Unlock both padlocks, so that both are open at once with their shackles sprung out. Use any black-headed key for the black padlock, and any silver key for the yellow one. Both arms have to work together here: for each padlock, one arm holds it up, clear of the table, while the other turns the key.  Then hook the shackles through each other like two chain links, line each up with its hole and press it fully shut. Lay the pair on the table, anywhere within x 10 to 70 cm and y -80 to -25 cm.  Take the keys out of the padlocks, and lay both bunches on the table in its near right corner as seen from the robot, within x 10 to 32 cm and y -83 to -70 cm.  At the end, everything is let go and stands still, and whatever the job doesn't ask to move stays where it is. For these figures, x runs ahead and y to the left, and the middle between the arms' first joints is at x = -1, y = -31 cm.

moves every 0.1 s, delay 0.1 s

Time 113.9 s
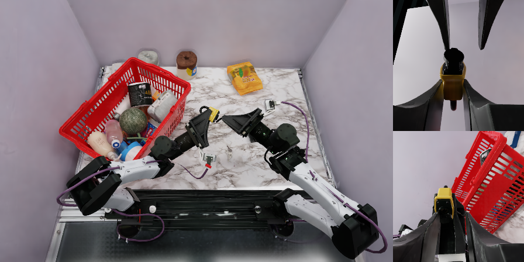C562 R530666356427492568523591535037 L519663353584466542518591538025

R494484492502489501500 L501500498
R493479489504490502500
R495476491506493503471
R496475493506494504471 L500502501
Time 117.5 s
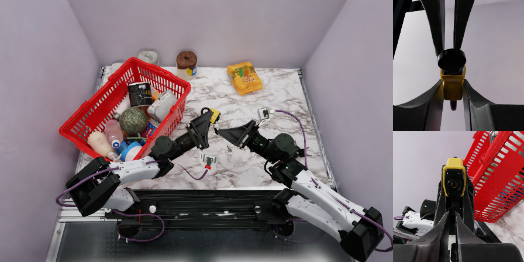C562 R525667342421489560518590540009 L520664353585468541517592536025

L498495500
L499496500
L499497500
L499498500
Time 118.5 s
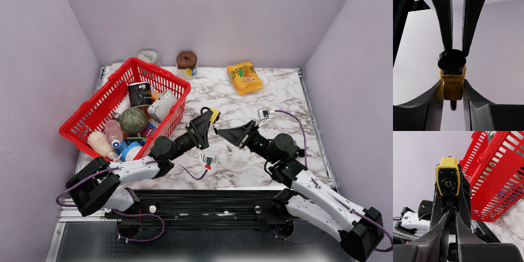C562 R525668342421490560519590539009 L520663353585467541518591537025

R524511489496500494513
R521526495489501488513
R509543504482500481521 L499498504493501496490
R502549509478501478512 L497498507486501492490
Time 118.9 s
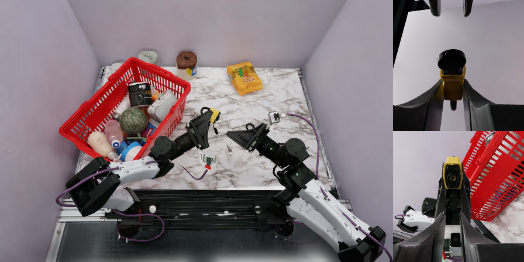C562 R533668340423493564523590537022 L520663353585467541518591537025

R500546511478501477508 L496497511479502488490
R501543511480502477500 L495495512475502486490
R504542511481502477500 L495496513472502485490
R507540511482503477500 L495499514471502485490
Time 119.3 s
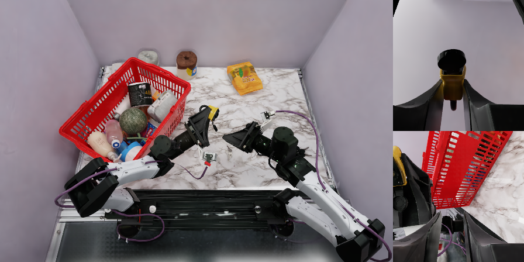C562 R532685344427529562546588514031 L518661355581464546530593520025

R508540510482503477500 L496503514470503486490
R509540510483504477500 L497506514469503486490
R511539509483504477500 L497508514469503486490
R511538508483504477500 L497508513469503486490
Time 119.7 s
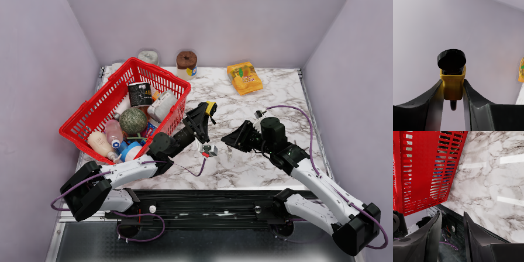C562 R534698347438555556565576497031 L516659358577465553544590497025

R512537506483503477500 L496508513469503486490
R512537505483502477500 L497508512469503486490
R514537503483502477500 L496509512469502485490
R514536501483502477500 L494509513469501485490
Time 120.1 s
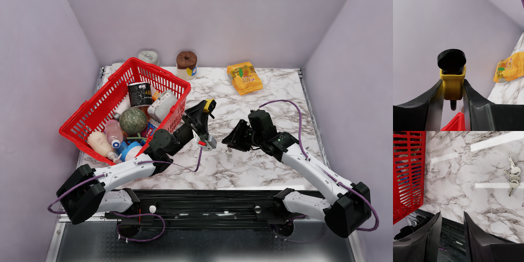C562 R537709349452574547578561484031 L515659361574468559554581476025

R514534500483501477500 L494511512470501485490
R514533499482501476500 L494511512470501485490
R515532498482501476500 L494510511470501484490
R517532496482501476500 L494510510470501484490
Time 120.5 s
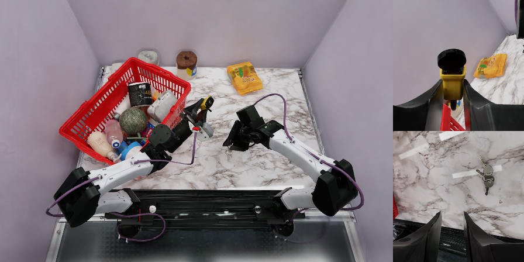C562 R540721351473591531589536473031 L513660364570474567565561455025

R518532494481501476500 L493509509470501484490
R519531494481500476500 L493510508471501483490
R517525494484500479500 L493511507471501483490
R516520493486500482500 L494512506471501483490
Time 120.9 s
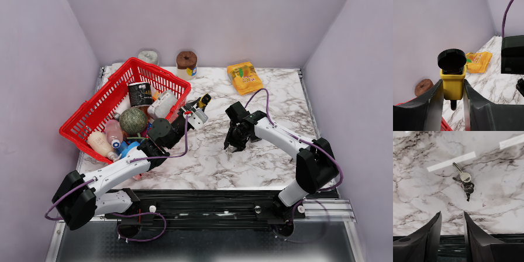C562 R543731351493599515594512468031 L511661367566480572573537443025

R513509492491500487500 L495511506471500483490
R509502493494500491500 L494510506471500482490
R506499493497499494500 L494509505471500482490
R505498494497500496500 L493510505471500482490
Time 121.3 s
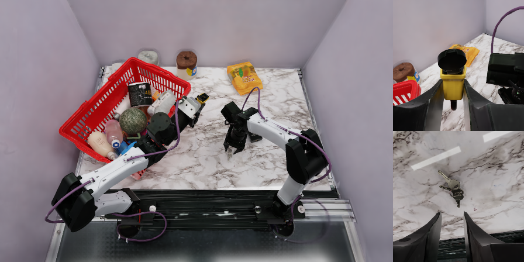C562 R545734351500600510595503468031 L509663369564488576577514438025

R504499495497500496500 L494510503472500482490
R504499495497500497500 L495510502472500481490
R504499496498500497500 L496511501472501481490
R502500497 L496510501472501481490
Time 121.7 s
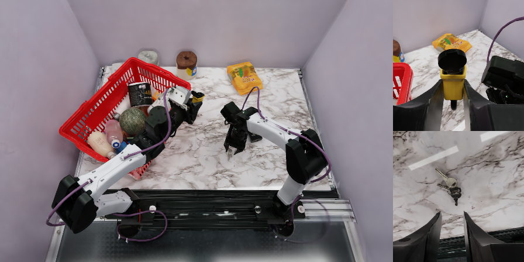C562 R546734350502600508595501468031 L506666371559498581579483441025

R501501498 L496509500473502481490
L498509499474502481490
L500509498479502485490
L501509498479502486490
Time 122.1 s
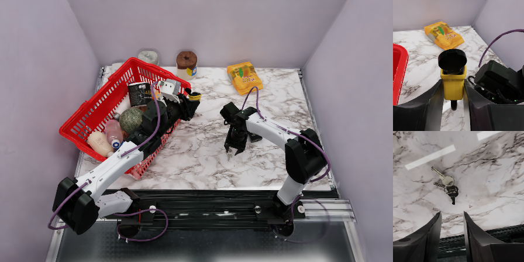C562 R546734349504600507595499469031 L504668373558504582576460448025

L500509499478502485490
L500507500482502487490
L502507499486502491490
L505507498491503495490
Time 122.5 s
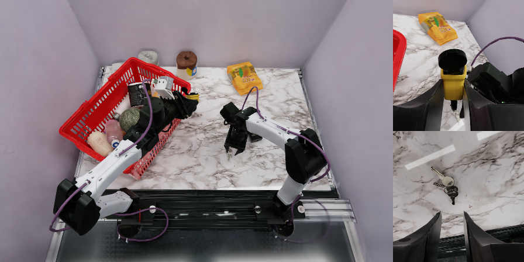C562 R546734349504600507595499469031 L502669373558509581570443457025

L506507498493503498490
L505505499495503499490
L504505499496502499490
L504505500496502499490
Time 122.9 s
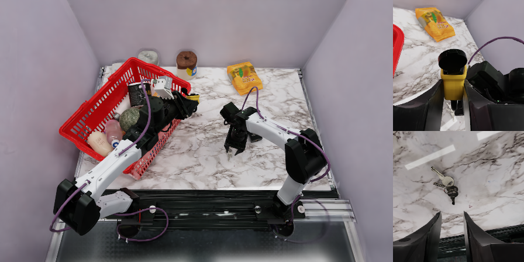C562 R546734349504600507595499469031 L503669372559511580568440458025

L502506501497501500490
L501505501
L500502501
hold
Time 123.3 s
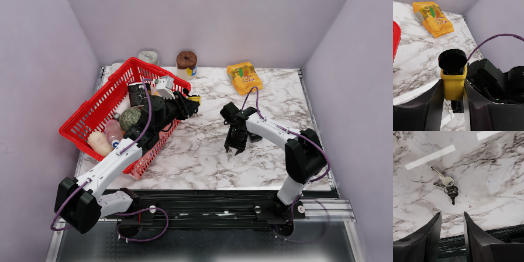C562 R546734349504600507595499469031 L504671372560513579567438459025

L499498501
L499498501
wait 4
R500503500
R500506500
R500507500
R500509499
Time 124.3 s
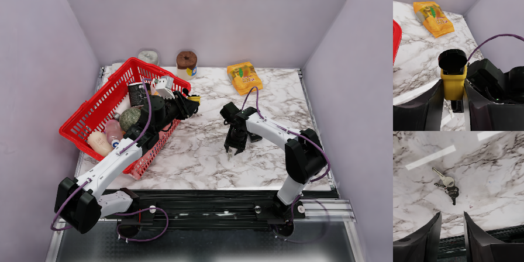C562 R546734350503600508595500468032 L503671372560513579567438459025

R501512498
R502513497
R503515495
R503516494497500499500
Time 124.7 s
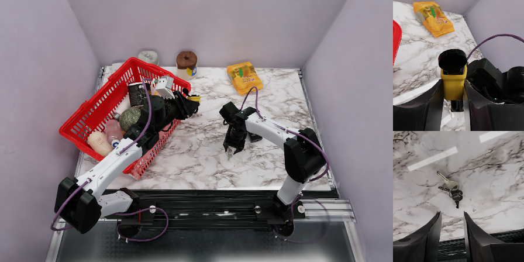C562 R545735351502600509595501468032 L503671372560513579567438459025

R504515493497500498500
R504516494497500498500
R504516493
R504515493
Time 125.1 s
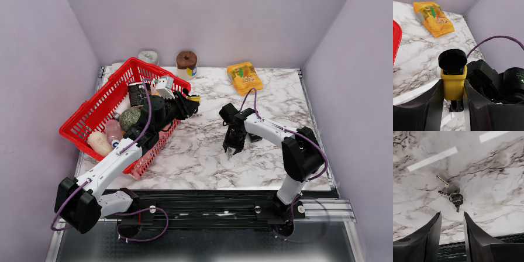C562 R545737351503600509595500468032 L503671372560513579567438459025

R504515493
R504515494
R504515493
R504515493
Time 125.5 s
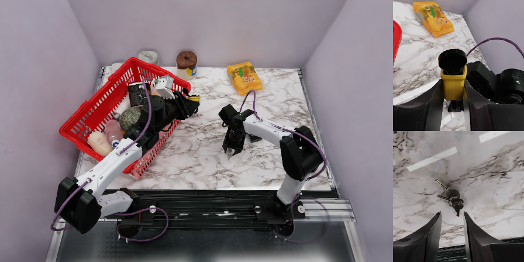C562 R545740351503600509595500468032 L503671373560513579567438459025

R504514493
R504514493
R505514493
R505514492
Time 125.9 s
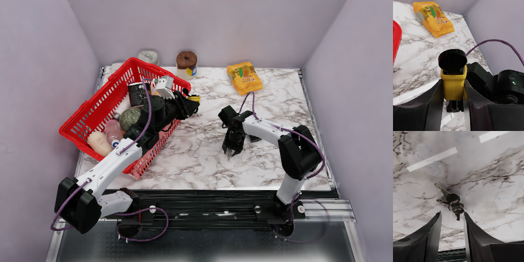C562 R545742351503600509595500468032 L503671373560513579567438459025

R505512493
R505510493
R504508493
R505508492
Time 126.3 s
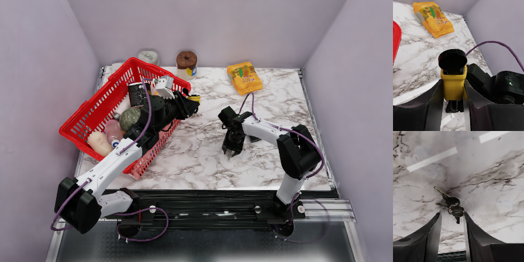C562 R545743351503600509595500468032 L503671373560513579567438459025

R505508492
R505507493
R503504496
R501501498
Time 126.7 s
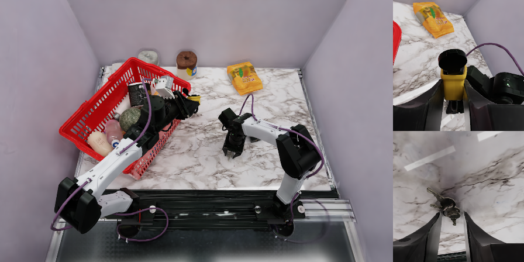C562 R546745350504600507595498468032 L503671373560513579567438459025

R500500500
hold
R500499500
R500498500
R500497500
R500496501
R500495501
R500494501
R500493501
R500492502
R500491502
R500491502
R500492501501500500468
R500492501501500500468
R500492502501500500480
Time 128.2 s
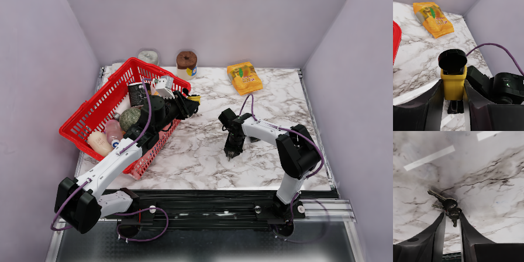C562 R546744349504600507595498468018 L503671373560513579567438459025

R500492503501500500483
R500492503501500501483
R499493503501500501483
R499494504
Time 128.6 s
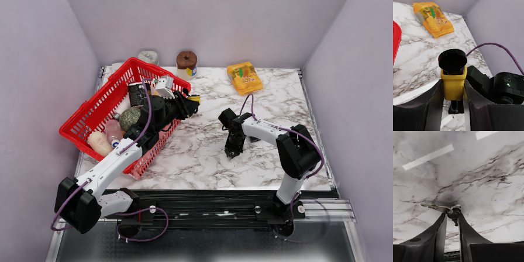C562 R546744349505600506595497468017 L503671373560513579567438459025

R498496503
R499499503
R499501502
R500500500500500500490
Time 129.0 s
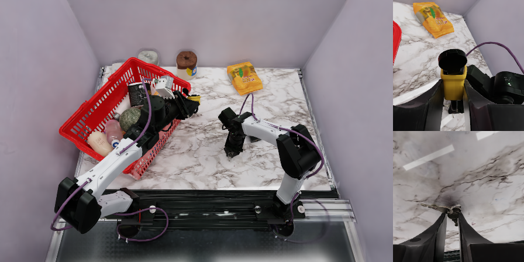C562 R546743349505600506595497468017 L503671373560513579567438459025

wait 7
R500491501 L511503489500504500490
R500483501 L522505479500508500490
R500475501 L532508470500512500490
R501478499 L527508473500511500490
R502475498501500501490 L525512472499510501490
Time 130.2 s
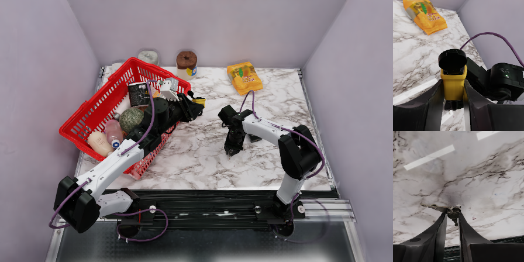C562 R545739351504600507595498468017 L509670368565512575564438454025

R503473497501499501490 L524517471499510501490
R504468498502499502490 L529521465498513502490
R503473500502499502490 L524521470498511502490
R504469502505497504490 L518522475498509502490
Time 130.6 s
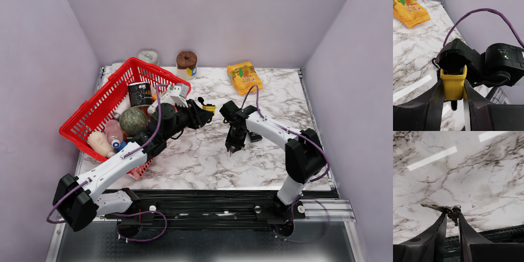C562 R545730351502599510595502468017 L519670359574510566557438445025

R505465504508496506490 L514522480498507502490
R506461506510495508490 L515524479497507503490
R503454510512494510490 L512523482497506503490
R499453512513493511490 L507522488497504503490
